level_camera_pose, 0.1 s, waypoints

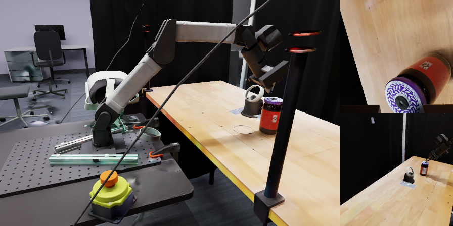R 361 231 815, 59 80 7, -79 60 -10, 8. Camera 398, 0 37 93, 100 0 0
R590558454559580507421560490008

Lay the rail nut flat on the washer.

R591559452561579509422561489002
